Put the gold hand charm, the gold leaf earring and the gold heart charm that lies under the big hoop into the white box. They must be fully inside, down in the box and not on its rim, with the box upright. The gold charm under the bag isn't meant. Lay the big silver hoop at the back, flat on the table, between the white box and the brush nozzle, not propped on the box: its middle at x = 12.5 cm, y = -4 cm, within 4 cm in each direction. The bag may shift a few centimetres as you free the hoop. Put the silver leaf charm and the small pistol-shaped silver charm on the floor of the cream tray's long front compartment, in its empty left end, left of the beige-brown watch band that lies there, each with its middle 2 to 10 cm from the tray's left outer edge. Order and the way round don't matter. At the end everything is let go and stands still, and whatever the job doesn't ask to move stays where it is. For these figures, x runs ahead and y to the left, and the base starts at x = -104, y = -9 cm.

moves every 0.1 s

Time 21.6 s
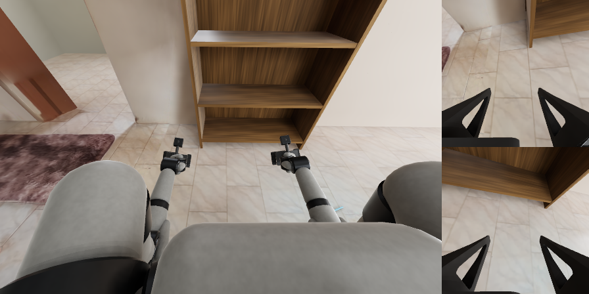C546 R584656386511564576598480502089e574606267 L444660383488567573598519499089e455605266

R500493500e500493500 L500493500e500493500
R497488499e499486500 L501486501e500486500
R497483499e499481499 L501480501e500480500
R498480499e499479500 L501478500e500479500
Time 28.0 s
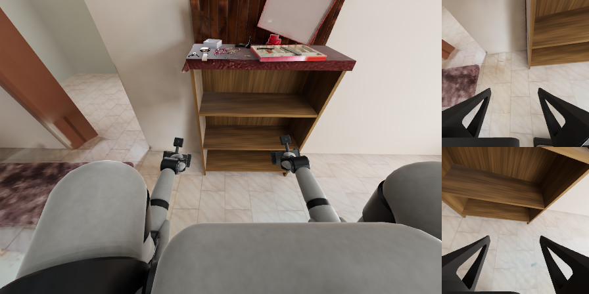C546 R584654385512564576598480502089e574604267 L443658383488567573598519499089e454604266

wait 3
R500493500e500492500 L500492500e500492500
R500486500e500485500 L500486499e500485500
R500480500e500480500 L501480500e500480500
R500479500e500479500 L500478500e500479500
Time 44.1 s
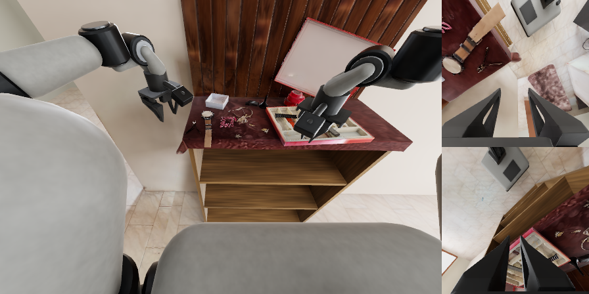C545 R561572325500600500429500571018e619514254 L457572351499600501444501417051e414526269

B519502500
B519503500
B519503500
B519503500
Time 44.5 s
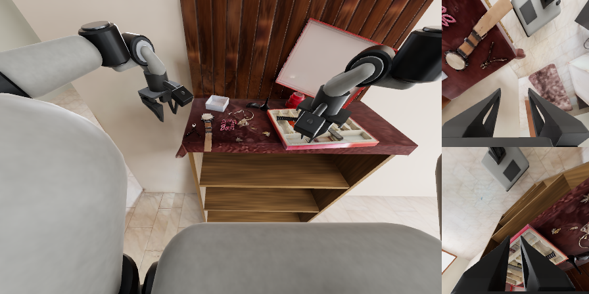C546 R562570328500600500430500571018e619512257 L458570355499600501444501417051e415523274

B519502500
B519502500
B519502500
B519503500
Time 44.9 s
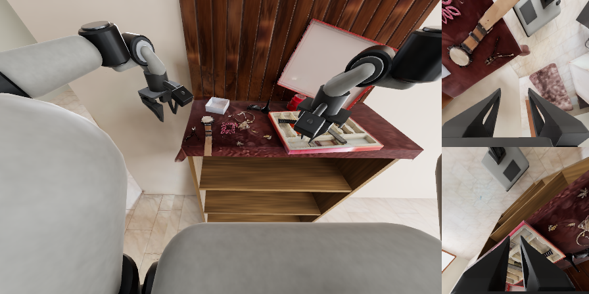C546 R564573322500600500429500571018e622515250 L461573348499600501444501417051e417526267

B519503500
B519503500
B518502500
B518502500
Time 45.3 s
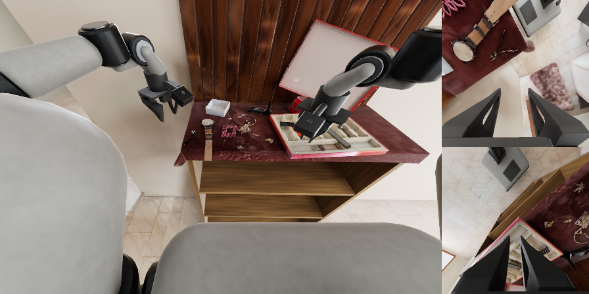C546 R563573329500600500429500571018e621515257 L459573355499600501444501417051e416527274

B518502500
B519503500
B519503500
B519503500
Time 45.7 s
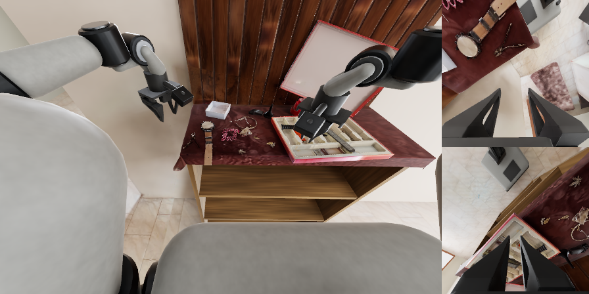C545 R565568327500600500429500571018e623510255 L462568353499600501444501417051e419522271

B519503500
B519502500
B519502500
B519502500
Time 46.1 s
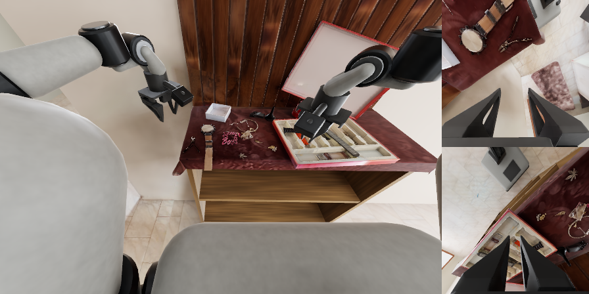C546 R559569330500600500429500571018e617511259 L455569356499600501444501417051e412522274

B519503500
B519503500
B519503500
B519502500
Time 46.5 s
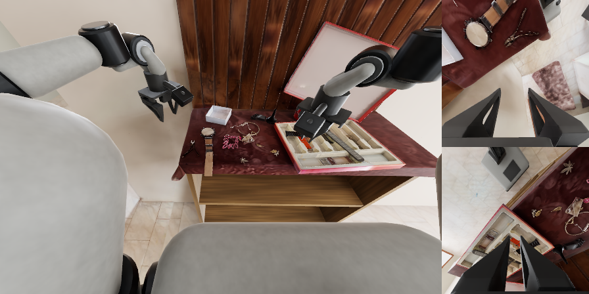C546 R558568328500600500429500571018e616511257 L455568355499600501444501417051e412522273

B519502500
B519502500
B519503500
B519503500
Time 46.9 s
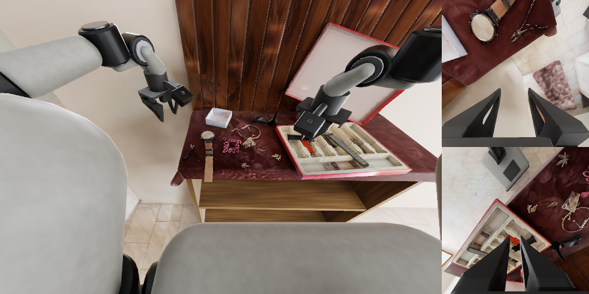C545 R556568325500600500430500572018e613510253 L453568353499600501443501418051e409522272

B519503500
B519503500
B514502500
B509502500
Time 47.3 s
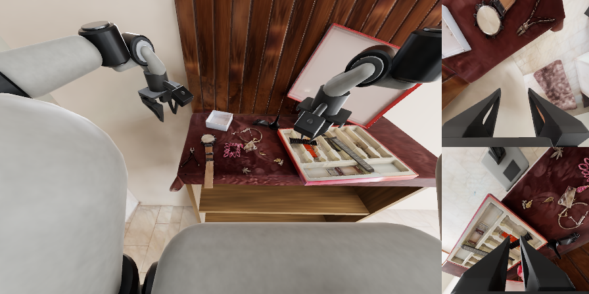C546 R560571327500600500430500571018e617513255 L457571354499600501443501418051e413524273

hold
hold
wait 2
R495501506500497500500
R491503511500495500500
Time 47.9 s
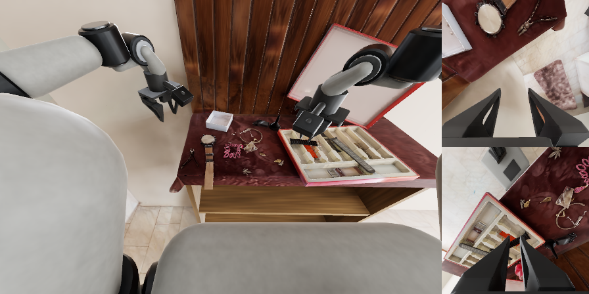C546 R559570328501600501428500569018e617516258 L457571354499600501443501418051e413524273

R483507519500491500500
R478511524499488500500
R468513531499485502500e482528545
R464512535499482501500e473509546
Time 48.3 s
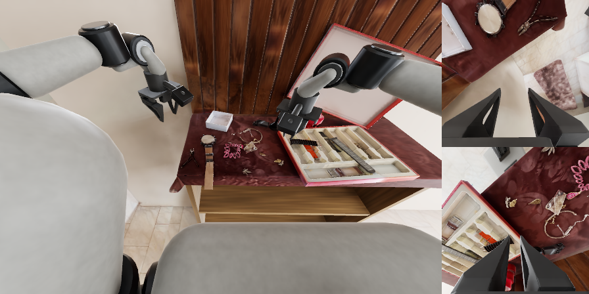C546 R551578338501600497417502556018e614531273 L457571354499600501443501418051e413524273

R465507540503481501500
R465509539503482501500
R475521524500485500500e475508529
R484528512499488500500
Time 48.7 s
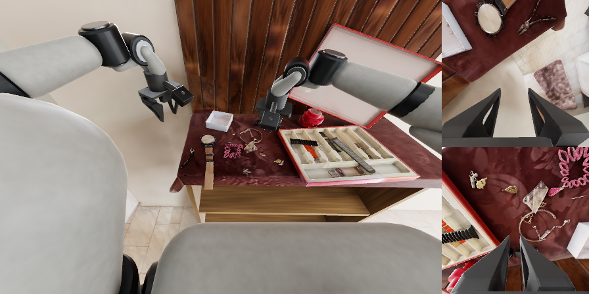C546 R540584351501600499406501535018e604535287 L457571354499600501443501418051e413524273

R491520507501494501500
R495515505e494494504
R497509501e497489501
R500502501
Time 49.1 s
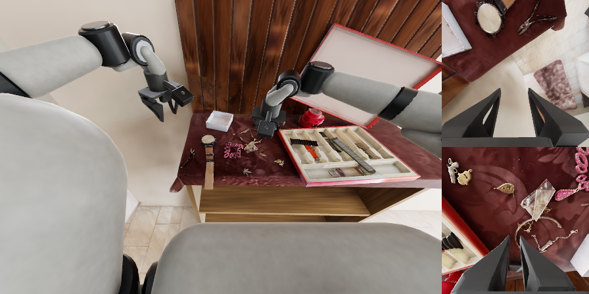C546 R539590352501600499405501532018e602535289 L457571354499600501443501418051e413524273

R500496503
R499498501
hold
hold
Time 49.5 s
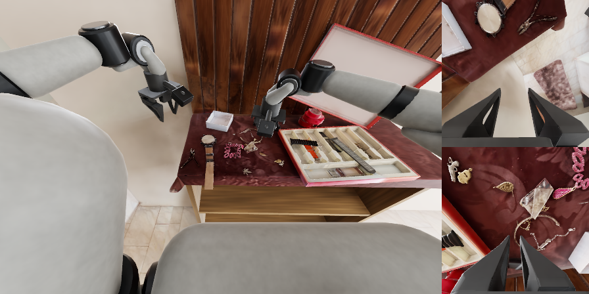C546 R538590352500600500405501532018e602535289 L457571354499600501443501418051e413524273

hold
hold
R500501501
R501503501
R500504500e496487501
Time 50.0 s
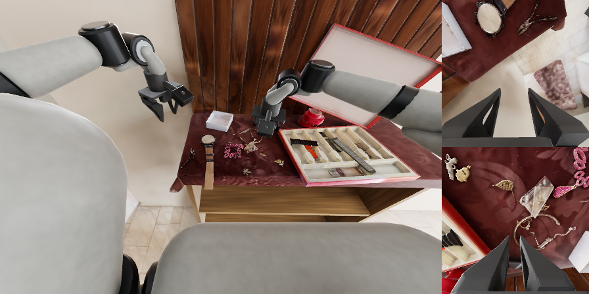C546 R538590353500600501405500533018e602534289 L457571354499600501443501418051e413524273

R499505500e495483501
R500502500
R499500501
R499503499
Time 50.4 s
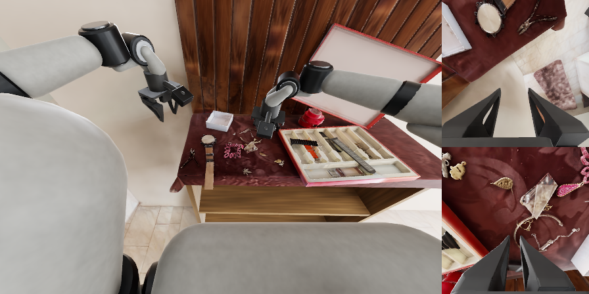C546 R539591353500600501406500533018e601530289 L457571354499600501443501418051e413524273

R499504499e495487501
R499504499e494485501
R500500500 B500500500
R500500500500500500500
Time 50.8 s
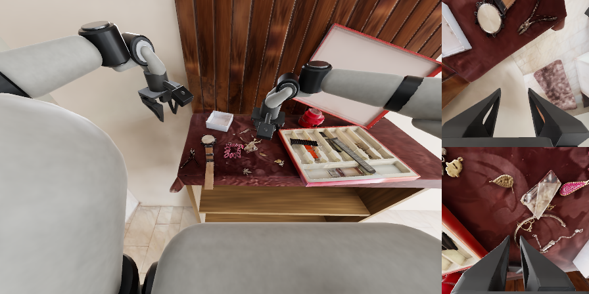C546 R539592353501600502405500533018e600527289 L457571354499600501443501418051e413524273

R498496501
R498498500
hold
Re502506500
R499500498
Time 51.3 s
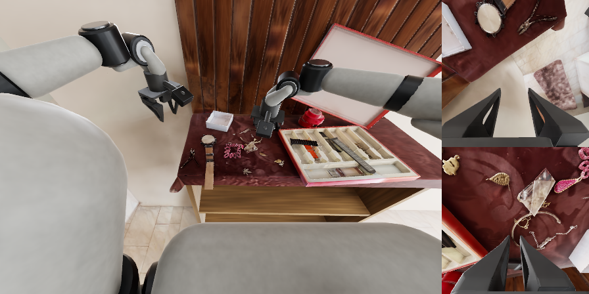C546 R538591354499600503405498532018e600527289 L457571354499600501443501418051e413524273

R501504494497500500500e498493500
R502507494497500499500e496490500
R502503500
R498503499
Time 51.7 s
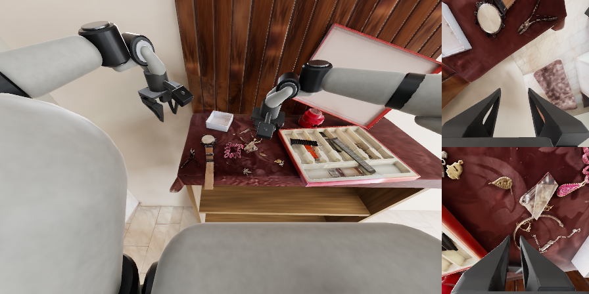C546 R538592353500600501406499533018e599525289 L457571354499600501443501418051e413524273

R499505498
R500505499
R500500500
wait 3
R500501499
R500501499
R500501499500500499495
R500501499499500499495
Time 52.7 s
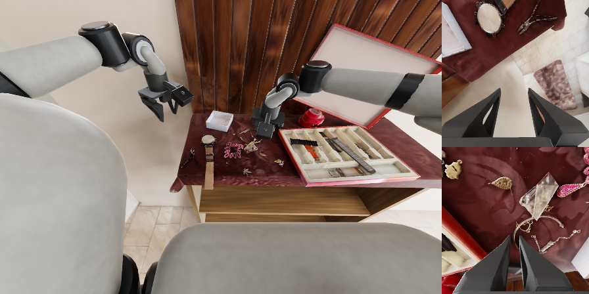C546 R538592353500600501405500532014e599525289 L457571354499600501443501418051e413524273

R500501499500500500492
R500501499500500500494
R500501499500500500495
R501501499500500500495
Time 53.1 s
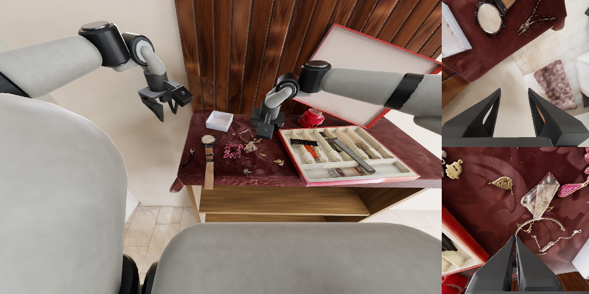C546 R538592353500600501405500532003e599525289 L457571354499600501443501418051e413524273

hold
hold
hold
R500501499500500500505
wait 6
R500497504
R500493508
R501484511
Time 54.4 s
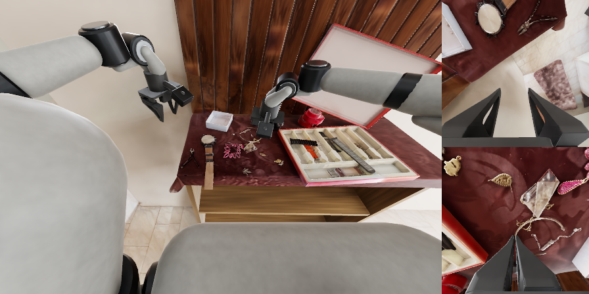C546 R539592354500600500405500532003e598525290 L457571354499600501443501418051e413524273

R500475511
R494477521502493500500e482488512
R490482531504486499500e472492520
R486489535505482499500
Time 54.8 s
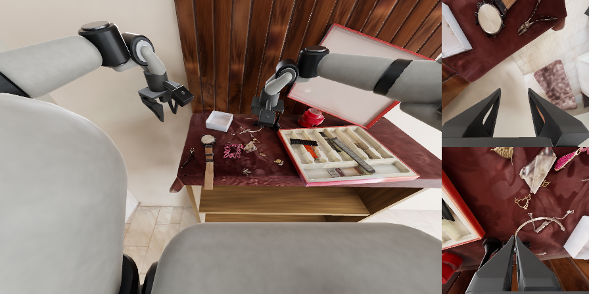C546 R539587362501600502403501525003e593523294 L457571354499600501443501418051e413524273

R483494535505480499500
R484496534504481500500
R486499530503482499500e453502523
R487505522502489499500e461499516
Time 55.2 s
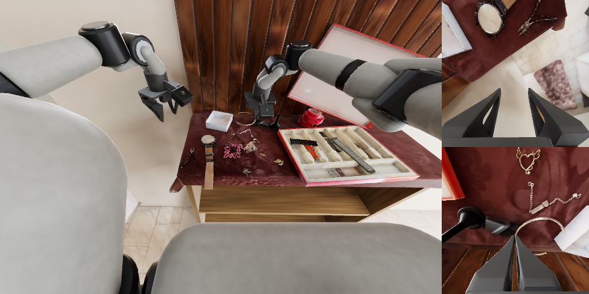C546 R535588376501600507400502497003e577528305 L457571354499600501443501418051e413524273

R486506515502494500500
R489504508501497502500
R495507502
R499507500
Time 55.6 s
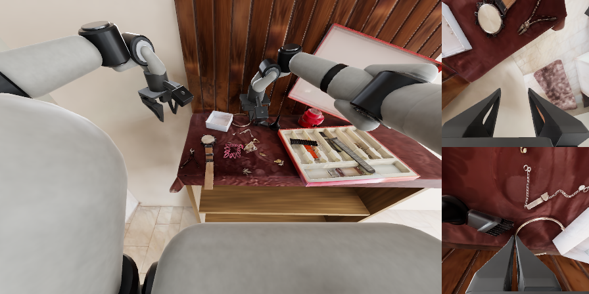C546 R532591379501600508400501493003e571530307 L457571354499600501443501418051e413524273

R500502501
R500497502e498494500
R500496502e498494500
R500497501
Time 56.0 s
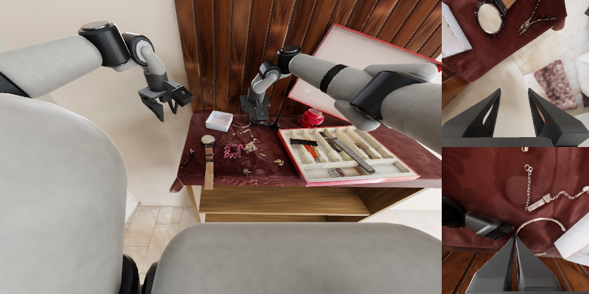C546 R532592379500600508400500493003e571530307 L457571354499600501443501418051e413524273

R500495502
R500495502
R499496502
R499497501
R500498501
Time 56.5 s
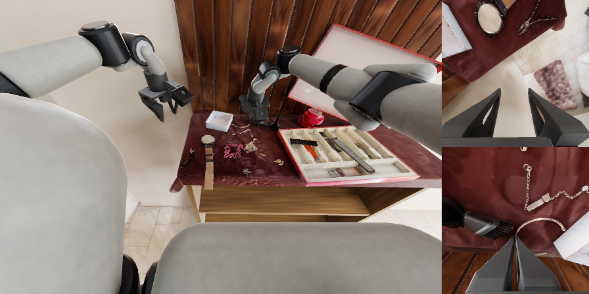C546 R531592379499600508400500493003e571530308 L457571354499600501443501418051e413524273

hold
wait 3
R501499500500500499514
R500499500500500500512
R499499500500500500508
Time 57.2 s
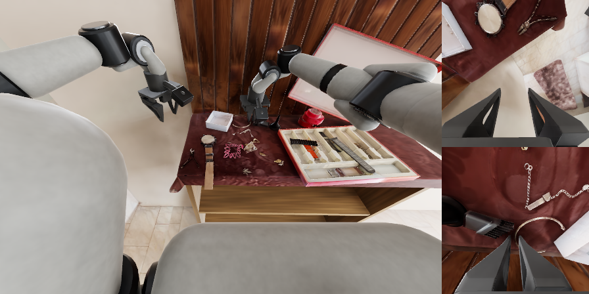C546 R532592379500600508400501493014e571530308 L457571354499600501443501418051e413524273

hold
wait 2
R500491500
R500483500
R499470494500500500527
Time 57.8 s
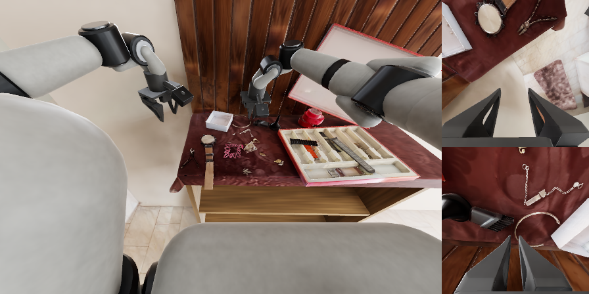C546 R531587379499600508400500493020e571527307 L457571354499600501443501418051e413524273

R498465487500500499527
R498474470500501499515
R498486454500503499500
R497496444498503500500e537470469
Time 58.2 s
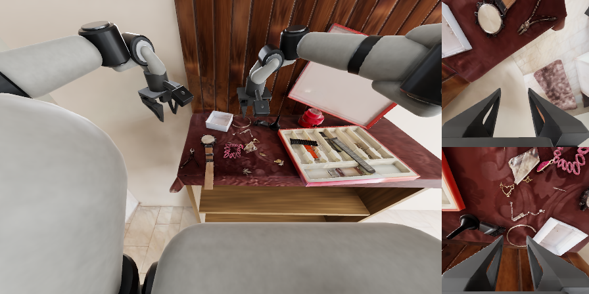C546 R527579367501600508400501493041e578517301 L457571354499600501443501418051e413524273

R499498446498504500500e530472469
R497495447499504500500
R493495446499503501500
R494497444498503501500
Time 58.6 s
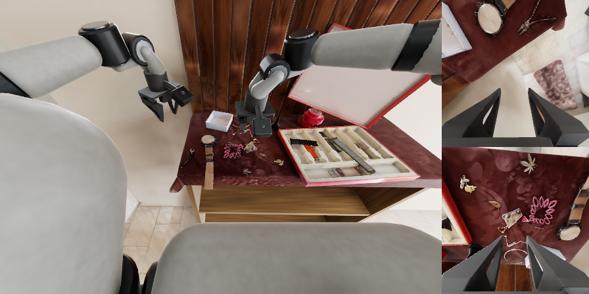C546 R523579340501600504400501497041e589507288 L457571354499600501443501418051e413524273

R495498444498504501500
R494500446499503501500
R492503448499503501500
R495516463498503501500e509502491
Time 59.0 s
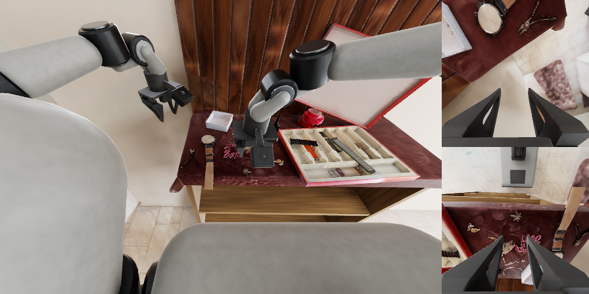C546 R520581319501600502400501499041e593502279 L457571354499600501443501418051e413524273

R498527479e507511502
R501527492
R501521493
R498509497
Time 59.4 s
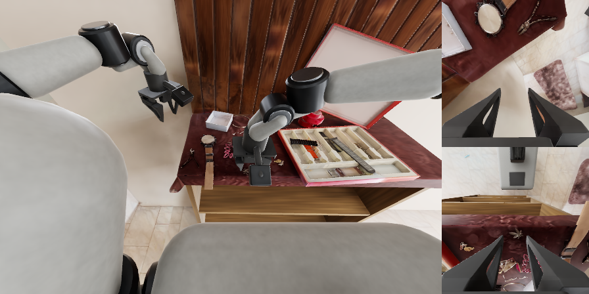C546 R520590315501600501400501502041e595505280 L457571354499600501443501418051e413524273

R498503498
R498501498
R499500498
R499500498
hold
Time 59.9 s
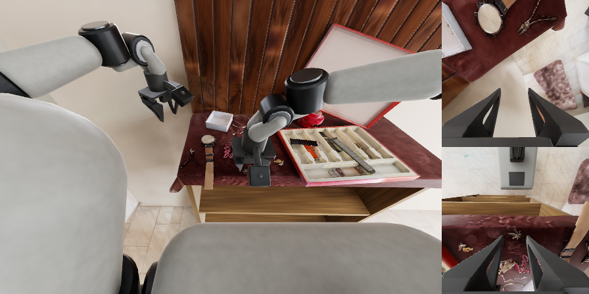C546 R520590315500600501400500501041e595505280 L457571354499600501443501418051e413524273

hold
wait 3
R500502499
R500504498
R500505498
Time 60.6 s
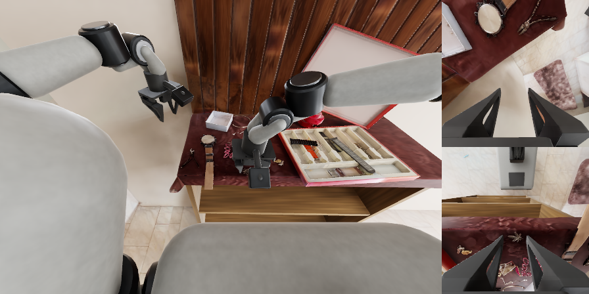C546 R520591314500600501400500502041e595505280 L457571354499600501443501418051e413524273

R500505500
R499504500
R499503500
R499502500
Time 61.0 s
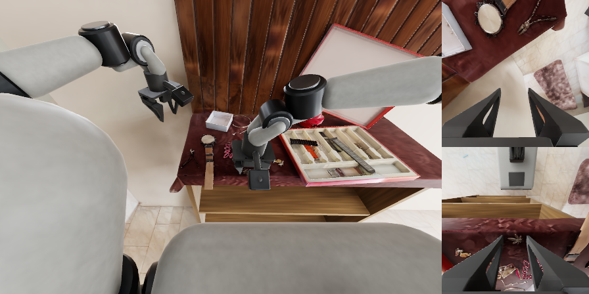C546 R520592314500600501400500502042e595506281 L457571354499600501443501418051e413524273

R499503500
R499503500500500500495
R499503499500500500495
R500501498499500500495
R501501499500500500495
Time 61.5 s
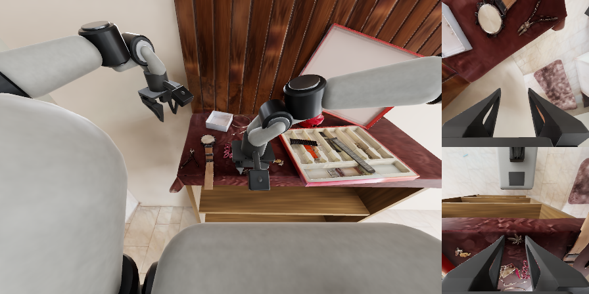C546 R520592314500600502400500501035e595506281 L457571354499600501443501418051e413524273

R501500499500500500495
R500500499499500500495
R501500499499500500495
R501500500500500499495
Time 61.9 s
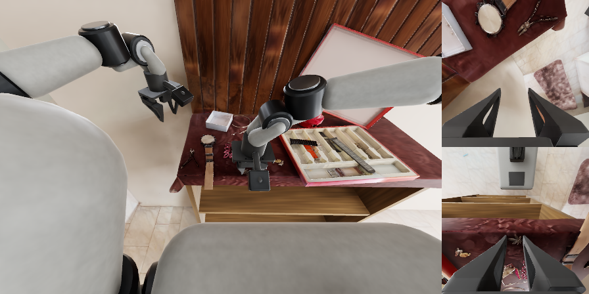C546 R520592314500600502400500501027e595506281 L457571354499600501443501418051e413524273

R501500500500500500495
R501500500500500500495
R501500500499500500495
R500500500499500500495
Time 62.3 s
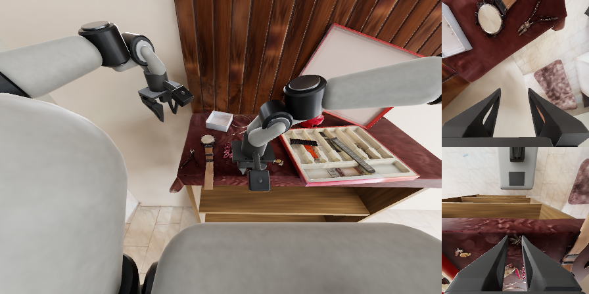C546 R520592314500600502400500501024e595506281 L457571354499600501443501418051e413524273

R500500499500500500495
R501500500500500500508
hold
hold
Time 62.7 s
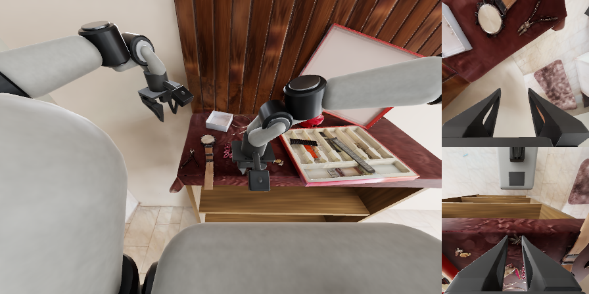C546 R520592314500600502400500501024e595506280 L457571354499600501443501418051e413524273

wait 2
R500492499
R500484499
R503472501
R504462504
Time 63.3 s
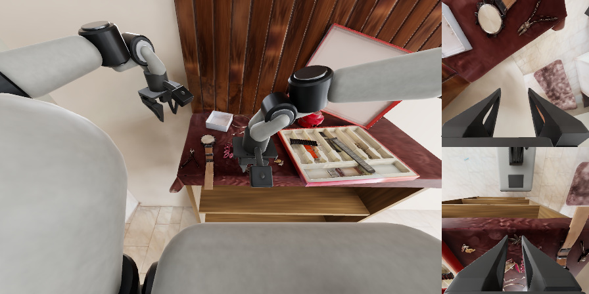C546 R520588313499600499400499502024e596504279 L457571354499600501443501418051e413524273

R523468507502499499500
R541477508501498499500
R554488509
R557494511501500499500
